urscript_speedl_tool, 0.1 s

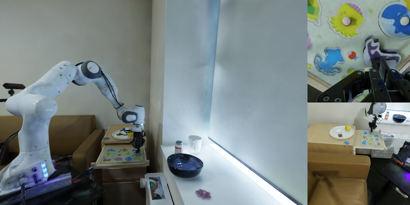R -123 512 1093, -5 100 -4, 75 6 65, 11. Camera 506, 0 13 99, 100 0 0

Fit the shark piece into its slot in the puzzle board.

speedl(in_tool([0.000, 0.000, 0.000, 0.00, 0.00, 0.00]), a=5)
rq_move(255)
